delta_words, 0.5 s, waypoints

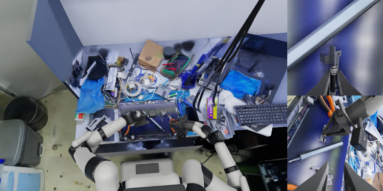R 146 1085 273, -86 47 21, -23 -72 66, 19. L -6 1221 319, 36 93 -7, 16 -14 -98, 9. Camera 1246, -1 92 38, 100 1 0

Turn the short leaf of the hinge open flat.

R left 67 down 27 away 23 tipnear 16 cw 13 tipleft 2 open 1 L left 9 up 44 away 8 tipnear 1 cw 17 tipright 15 close 9
